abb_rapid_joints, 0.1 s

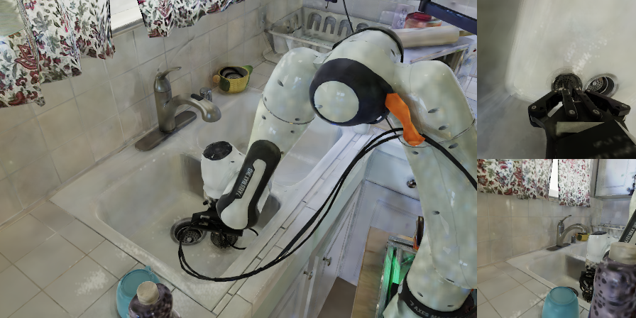R joints -5 32 -5 -129 -10 164 78, 525 -99 -159, 2 -9 -100, 97 24 0, 11. Camera 194 579 733, 30 -72 -62, -92 -39 0
MoveAbsJ [-5.2,32.0,-4.8,-129.5,-10.4,163.7,77.7], vmax, fine, tool0;
g_MoveTo 10.9;

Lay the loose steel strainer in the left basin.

MoveAbsJ [-4.1,33.3,-5.8,-129.5,-10.8,164.9,79.0], vmax, fine, tool0;
g_MoveTo 26.9;
